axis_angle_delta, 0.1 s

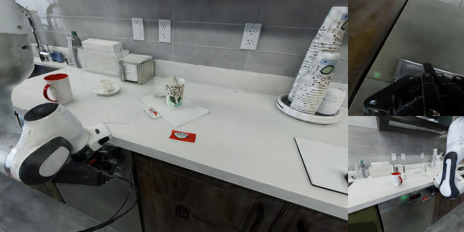R 471 -86 -159, 35 -7 -94, -23 96 -15, 1. Camera 164 -463 361, 78 32 -53, 40 -92 3

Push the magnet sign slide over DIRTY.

position: 0.8 0.8 0.2; rotation: 0.90 -0.42 0.08 0.4; gripper: 0.0
